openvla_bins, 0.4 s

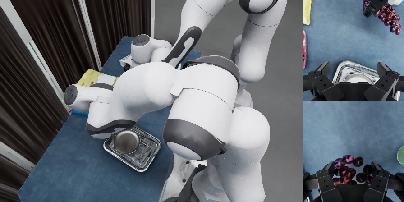R -48 -61 1080, -2 56 83, 63 -64 44, 64. L -154 48 961, 34 21 92, 93 4 -36, 85. Camera 965, 0 -57 -82

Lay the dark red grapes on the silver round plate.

118 116 131 129 162 177 73 139 107 137 145 125 142 255
